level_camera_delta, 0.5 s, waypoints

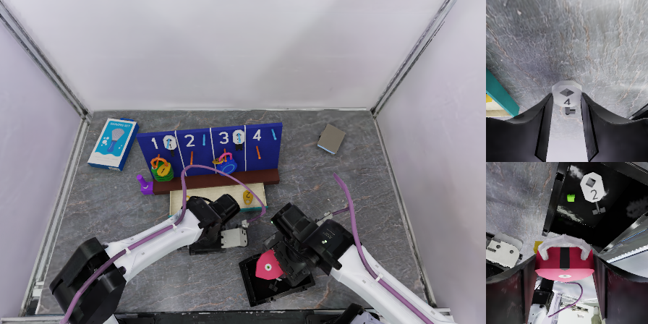R 92 737 104, -14 99 9, 57 16 -81, 66. L -124 838 166, -3 100 -3, 9 -2 -100, 33. Camera 877, 1 88 47, 100 -1 0

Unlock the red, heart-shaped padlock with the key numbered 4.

R408484469557391507459 L467466474486423511467
